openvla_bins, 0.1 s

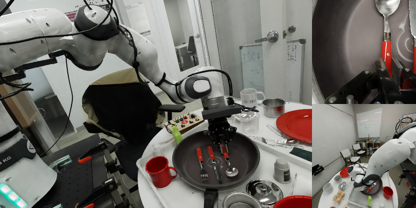R 275 185 685, 21 98 -5, -95 21 21, 16. Camera 510, -28 -90 -35

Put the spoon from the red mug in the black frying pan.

128 128 128 128 128 128 0
